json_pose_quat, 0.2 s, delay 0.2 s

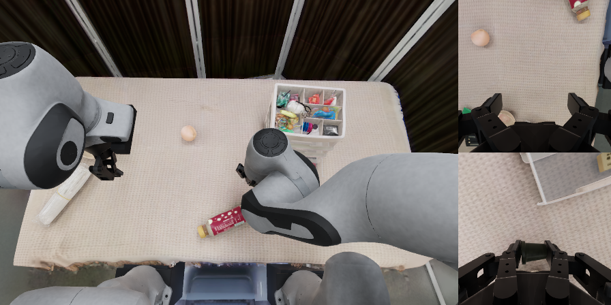R 329 -94 79, -1 0 -100, -43 -90 0, 31. L 332 246 309, 1 0 -100, -100 -1 -1, 85. Camera 131 -19 860, 36 1 -93, 2 -100 -1
{"right": {"position": [0.329, -0.094, 0.079], "rotation": [0.001, 0.976, -0.219, -0.003], "gripper": 0.031}, "left": {"position": [0.332, 0.246, 0.309], "rotation": [0.005, -0.710, 0.704, -0.005], "gripper": 0.085}}

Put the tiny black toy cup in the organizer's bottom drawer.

{"right": {"position": [0.330, -0.093, 0.080], "rotation": [-0.003, 0.977, -0.214, 0.001], "gripper": 0.000}}
